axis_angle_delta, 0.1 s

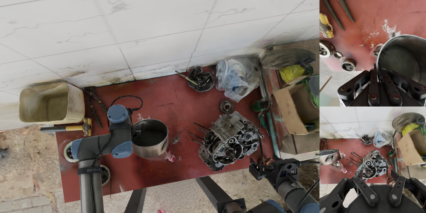R 372 -364 419, 47 1 -88, -1 -100 -1, 88. L 530 173 190, -36 2 -93, 1 -100 -2, 8. Camera 564 18 1343, 9 -2 -100, -18 -98 0

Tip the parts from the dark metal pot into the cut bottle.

left position: 4.8 -2.1 -3.3; rotation: -0.35 -0.84 -0.41 10.8; gripper: 0.0
